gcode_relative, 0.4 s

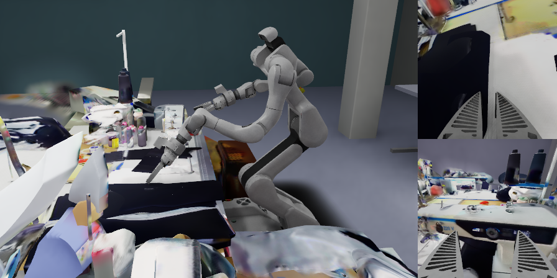R 346 -257 236, 93 0 -36, 0 -100 0, 119. L 647 185 31, 65 14 -75, -9 -96 -26, 29. Base. Camera 653 1863 847, -17 -92 -34, -98 18 0

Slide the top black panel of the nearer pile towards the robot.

T1 G91 G1 X-0.6 Y0.0 Z0.5
T2 G91 G1 X-1.6 Y-2.6 Z-9.9 A-0.3 B0.2 C-0.2 S30.4
